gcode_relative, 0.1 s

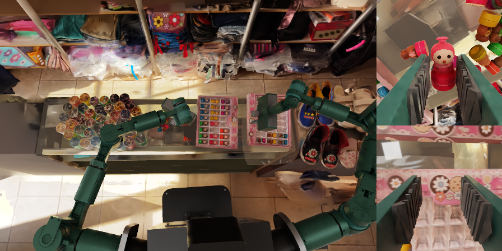R 463 -290 101, 15 20 -97, 98 -13 13, 34. L 498 73 76, 13 3 -99, 55 83 10, 23. Camera 78 45 1272, 30 -1 -95, -6 -100 -1

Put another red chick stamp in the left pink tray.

T1 G91 G1 X0.0 Y0.0 Z0.0 A0.0 B0.0 C0.0 S34.7
T2 G91 G1 X0.1 Y1.8 Z-1.0 A-1.6 B-0.5 C11.9 S17.8
